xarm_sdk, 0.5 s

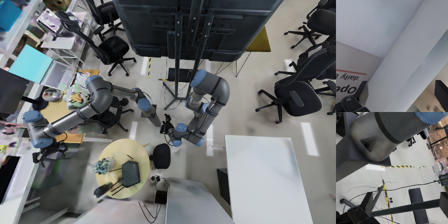R -98 98 1008, 75 47 -47, 61 -22 76, 87. L -518 684 1365, -74 -67 -1, 55 -60 -58, 88. Camera -348 -12 2058, 28 7 -96, 10 -99 -5
right.set_servo_cartesian([-98.4, 98.3, 1007.7, 121.4, -26.5, 106.6])
right.set_gripper_position(846)
left.set_servo_cartesian([-517.5, 683.9, 1364.7, -90.7, 54.4, 131.7])
left.set_gripper_position(850)

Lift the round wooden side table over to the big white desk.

right.set_servo_cartesian([-243.3, 117.9, 950.4, 103.8, -23.8, 136.1])
left.set_servo_cartesian([-701.9, 705.1, 1288.5, -82.1, 44.3, 131.0])
